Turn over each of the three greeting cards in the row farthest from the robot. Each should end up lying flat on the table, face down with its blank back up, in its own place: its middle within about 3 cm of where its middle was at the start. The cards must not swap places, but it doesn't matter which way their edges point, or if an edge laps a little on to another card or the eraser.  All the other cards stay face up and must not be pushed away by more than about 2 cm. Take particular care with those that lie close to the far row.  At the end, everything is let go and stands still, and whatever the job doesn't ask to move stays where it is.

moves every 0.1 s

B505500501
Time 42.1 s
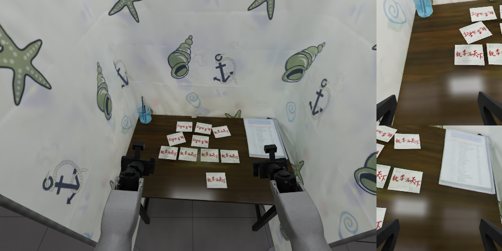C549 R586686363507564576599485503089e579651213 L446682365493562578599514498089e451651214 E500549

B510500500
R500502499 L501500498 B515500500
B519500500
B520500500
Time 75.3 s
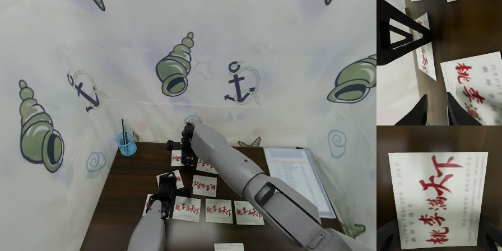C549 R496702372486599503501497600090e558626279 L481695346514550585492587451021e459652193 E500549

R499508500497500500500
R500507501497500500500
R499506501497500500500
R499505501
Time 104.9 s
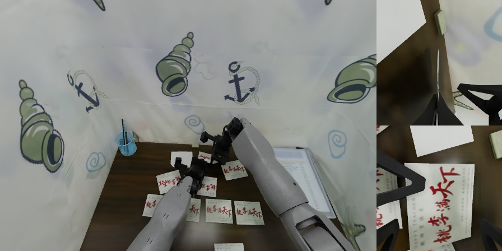C549 R528687363464593499523510597090e578639261 L516690362531551580519414547001e451652221 E500549

R524476491509500497500 L500496500
R531485495509499496500 L498491497502500499499
R535493498509498496500 L497485494504500498499
R534498498507498496500 L495485492504500499499
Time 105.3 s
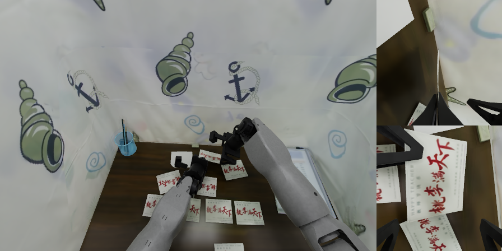C549 R539680362468594510522497598090e590640255 L517684361533547582518412544001e450653220 E500549

R537502499506499495500 L494486492503500499499
R536504500507498495500 L494485493504499499499
R534504500506498496500e527498489 L495485494504499499499
R523505498503499497500e520498493 L497492495
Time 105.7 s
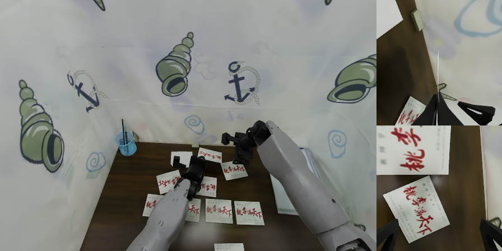C549 R553680363474595518520487597090e598640251 L515678359533543584516410540001e447653216 E500549

R519504499502499498500 L497494496502500499499
R514503500503498498500 L496493497
R513503499503498499500 L496494497502500500499
R513505497502499499500 L496496497
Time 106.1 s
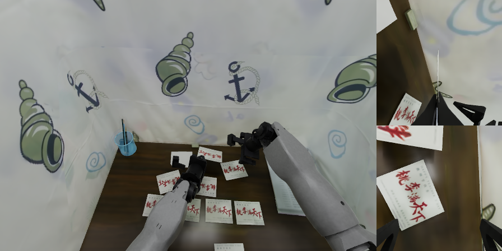C549 R558680364476595522518482597090e602639249 L515675358534540585515408537001e446653215 E500549

R512505497 L497497497501500500499
R508504498501499499500 L497498498
R506503499 L497498498501499500499
R506503499501499499500 L497498499
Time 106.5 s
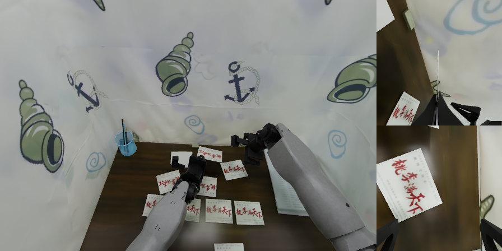C549 R562681364477595523517480597090e604639248 L515673357534539586514408536001e446652214 E500549

R507503499 L497498498501500500499
R506503499501499500500 L497499499
R503503498 L497500499
R500503498 L498502500e503502497
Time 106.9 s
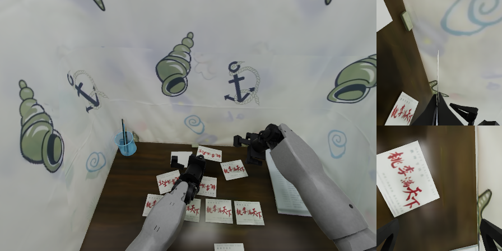C549 R565681364478594525516479596090e606639247 L514672356534538586514408536001e445652213 E500549

R498503497 L499502500e504502497
R498503498 L499502500
R498503498 L501502499
R498503498 L500502500
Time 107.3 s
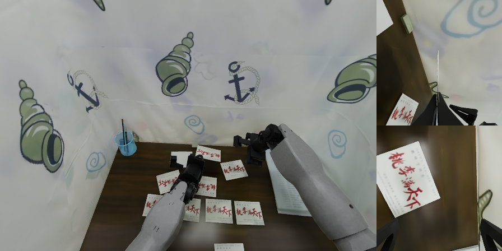C549 R564681364478594525516479596090e606639247 L513672357533538586514408535001e446653213 E500549

R499503498 L500502500
R499502499 L500502500
R499502499 L500502500
L500502499
L500502499
hold
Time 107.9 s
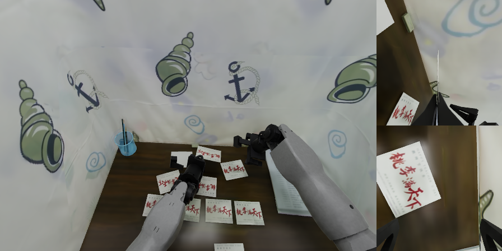C549 R564681364477594524516479596090e606639247 L513672356533539586515408536001e446653212 E500549

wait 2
Le501501500
L500500501502500501499e501502500
L499500502503500503499e501502500
L499499503504501504499e501502500
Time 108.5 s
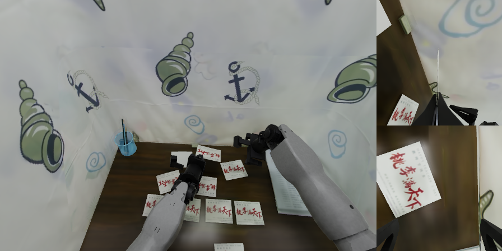C549 R564681364477594524516479596090e606639247 L513671357533537587517407533001e446653212 E500549

L499498503505501506499e502502500
L499497504506501507499e502502500
L499497504507502509499e502502500
L500497504508502510499e502502500
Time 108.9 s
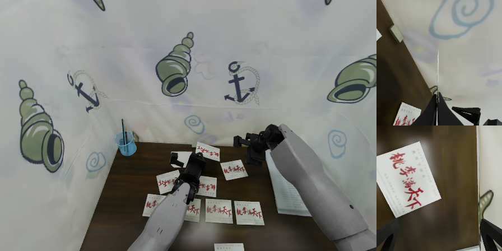C549 R564681364477594524516479596090e606639247 L512669358531532590528407524001e447653212 E500549

L501495504509503511499e503502500
L501495504510503513499e503502500
L503494504511504514499e503502500
L504495504511504515499e503502501
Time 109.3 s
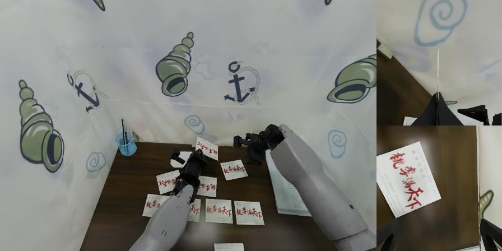C549 R564681364477594524516479596090e606639247 L512666360529524593546412508001e448653212 E500549

L506495502511505516499e503502501
L508494501511505516499e504502500
L509494501512506517499e504502500
L510496501512506518499e505502501
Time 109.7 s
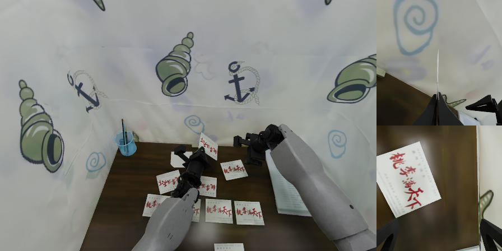C549 R564681364477594524516479596090e606639247 L515663361531516594566426490001e449653212 E500549

L512498499511507520499e504502501
L513498498511507520499e505502501
L515498498512508521499e505502501
L516501498511508521499e505502501
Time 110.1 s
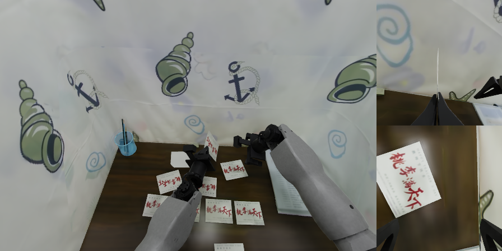C549 R564681364477594524516479596090e606639247 L520661360537510592583452472001e451653212 E500549

L516503497511508522499e505502501
L516504496511508523499e505502501
L516506496510508523499e505502501
L516509495509508523499e505502501
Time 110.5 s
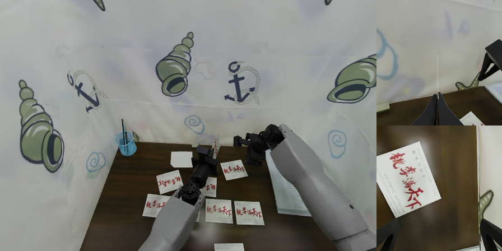C549 R564681364477594524516479596090e606639247 L526662358544509589590486458001e453653212 E500549

L515511495509508524499e505502501
L514513496508508524499e505502502
L513515496507507524499e505502502
L511515496507507524499e505502502
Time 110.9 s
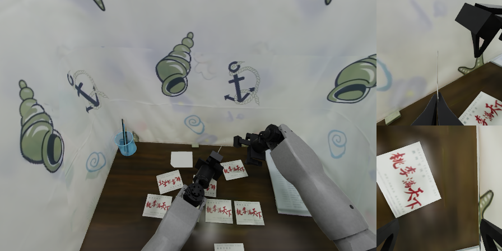C549 R564681364477594524516479596090e606639247 L531667356549515586583523449001e454653213 E500549

L510515496507507524499e505502501
L507517497507506524499e505502501
L506518498506505524499e505502501
L504518498506505524499e505501501
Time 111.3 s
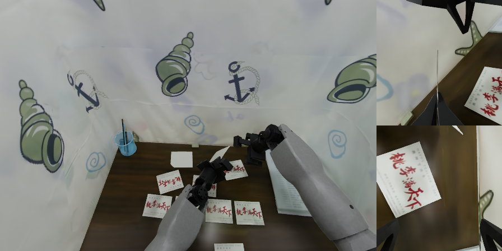C549 R564681364477594524516479596090e606639247 L533673355549524584565554447001e456653213 E500549

L502516499505505523499e505501501
L500516500505504522499e504501501
L498515501505503521499e504501501
L497515501505502521499e504501501
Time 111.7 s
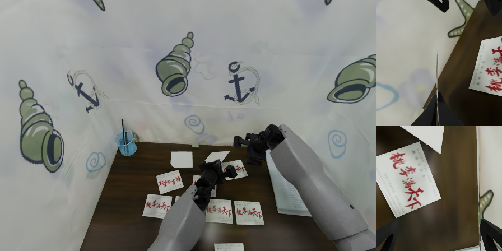C549 R564681364477594524516479596090e606639247 L532679355544532584541576449001e458653213 E500549

L496513501504502520499e504501501
L496512501504502519499e504501501
L495510502504501518499e504501501
L495509502504501517499e504501501
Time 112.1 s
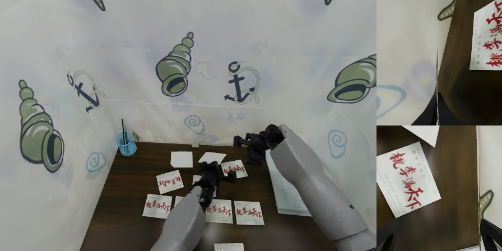C549 R564681364477594524516479596090e606639247 L529683355536538585518587454001e459653213 E500549

L495508502503501515499e503501501
L494507502503501514499e503501501
L494506502503500513499e502501501
L495505502503500511499e502501501
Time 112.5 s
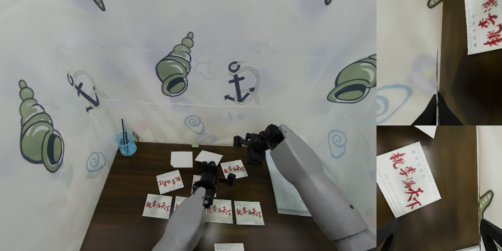C549 R564681364477594524516479596090e606639247 L527685356528540587500591458001e460653213 E500549

L497505502502500509499e502501501
L497504502501500508499e502501501
L498503502501500506499e502501501
L499501501501500505499e501501501
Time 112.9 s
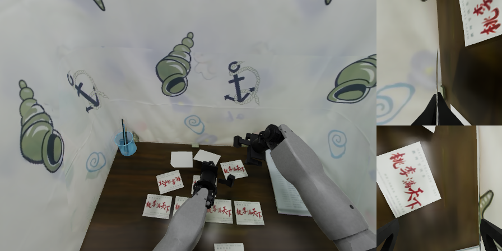C549 R564681364477594524516479596090e606639247 L525685357524541588491591460001e461653213 E500549

L500502501501500503499e501501501
Le500501500
L501502500
hold
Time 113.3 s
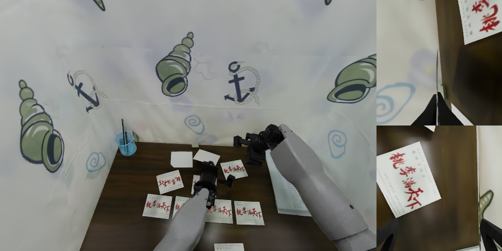C549 R564681364477594524516479596090e606639247 L525686357523541588490591461001e462653213 E500549

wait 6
L501504504497495500499
L503507507494490501499
L508507509493488501499
L510503511493488500499
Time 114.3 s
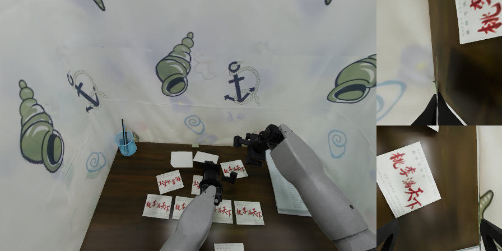C549 R564681364477594524516479596090e606639247 L526689359511548587493588452001e467653216 E500549

L506506507496493499499e509500514
L504509503e496501510
L496511501
L490512501
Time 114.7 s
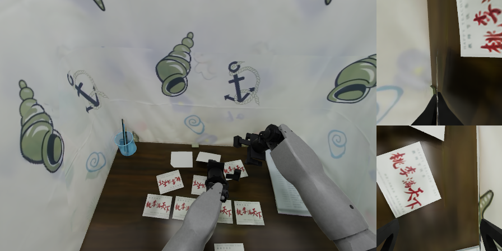C549 R564681364477594524516479596090e606639247 L528690360509549587495587451001e470653220 E500549

L495507501500499500514
L499504501500499500511
L499508499499499500517e491502505
L499512497499500500508e490502504
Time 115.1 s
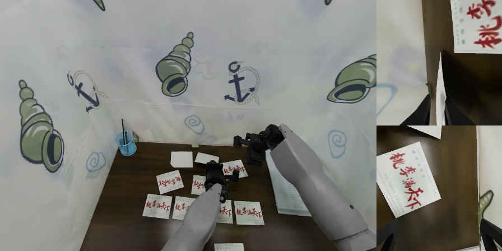C549 R564681364477594524516479596090e606639247 L528693360508550586496587450017e469653220 E500549

L499515495500501500507
L493517495
L495514488
L498510483
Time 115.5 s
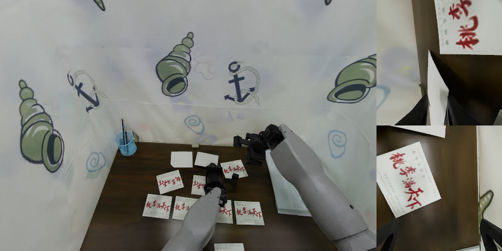C549 R564681364477594524516479596090e606639247 L527697358507550586496587450021e467653219 E500549

L497506481e488503488
L497502481e486503488
L504495476
L510491471
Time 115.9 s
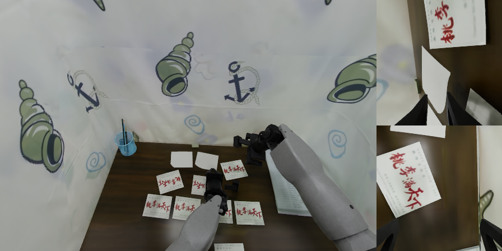C549 R564681364477594524516479596090e606639247 L527696350507550586496587451021e463653214 E500549

L513492473
Re500501500 L509498484e494502493
Re500501500 L501501496e487502505
L508500494500501500500
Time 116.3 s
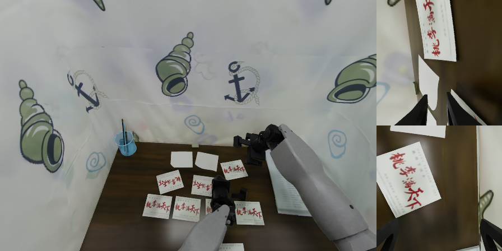C549 R564681364477594524516479596090e606639247 L533695343509551586495586449021e462653211 E500549

Re500501500 L504499497e494501503
Re500501500 L503500497e492501505
L513501490
Re500501500 L509500494e497501503
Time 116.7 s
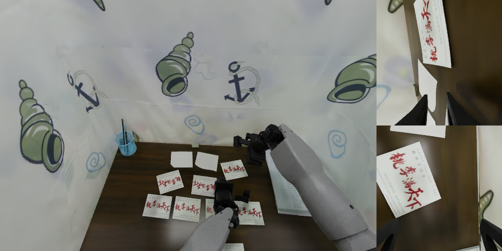C549 R564681364477594524516479596090e606639247 L536695340509551586495586450021e460653213 E500549

Re500501500 L502500498e493501506
L507500495
L505500496
Re500501500 L503500498e498501501
